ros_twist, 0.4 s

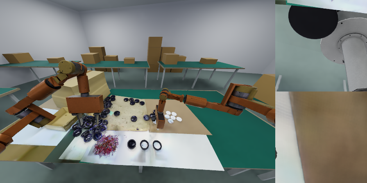R 748 -167 60, -3 0 -100, 99 -12 -3, 57. L 632 262 265, -35 0 -94, 3 -100 -1, 76. Base. Camera 366 1 635, 84 -1 -54, -1 -100 0

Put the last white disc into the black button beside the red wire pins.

right_twist: {linear: {x: 0.241, y: -0.523, z: -0.029}, angular: {x: -0.02, y: -0.06, z: -0.40}}
right_gripper: {position: 0.057}
left_twist: {linear: {x: 0.000, y: 0.000, z: 0.000}, angular: {x: 0.00, y: 0.00, z: 0.00}}
left_gripper: {position: 0.076}
cmd_vel: {linear: {x: 0.000, y: 0.000}, angular: {z: -0.006}}
